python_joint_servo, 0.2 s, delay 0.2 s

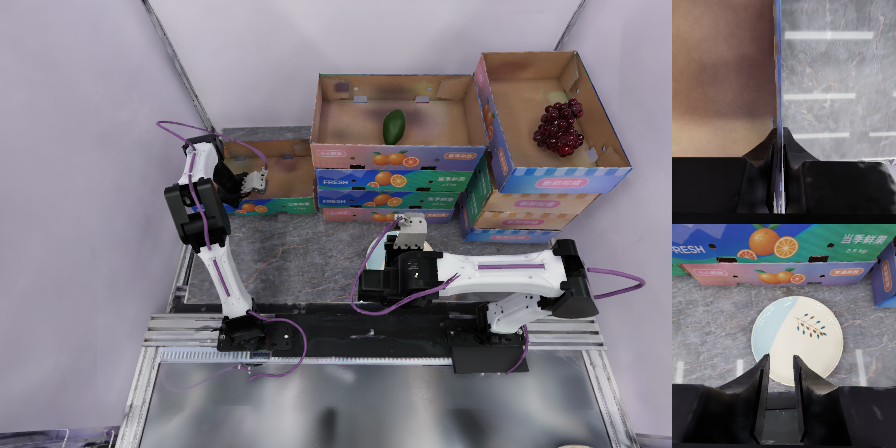R joints 84 83 72 -77 61 88, 152 -73 218, 87 -6 -49, -7 -100 0, 24. L joints 14 124 105 -76 14 105, 398 393 77, -4 -26 -96, -100 1 4, 3. Camera -180 47 955, 49 3 -87, -1 -100 -5
right.servo_j([1.469, 1.456, 1.250, -1.345, 1.065, 1.537])
right.gripper.move(0.024)
left.servo_j([0.241, 2.173, 1.838, -1.325, 0.243, 1.824])
left.gripper.move(0.003)

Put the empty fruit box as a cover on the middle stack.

left.servo_j([0.241, 2.158, 1.850, -1.327, 0.243, 1.827])
left.gripper.move(0.000)
